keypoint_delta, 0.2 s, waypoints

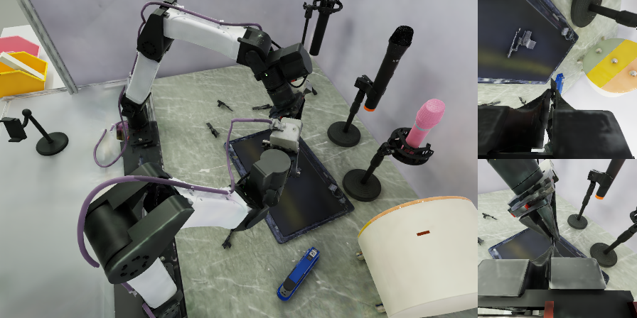R 133 559 472, 39 7 92, 92 -11 -38, 1. L 152 572 516, 49 82 -30, 76 -57 -31, 9. Camera 741, 1 79 61, 100 -1 0

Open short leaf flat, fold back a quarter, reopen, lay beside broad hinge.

R496501499514507493505507496 L500501501490505499503495494
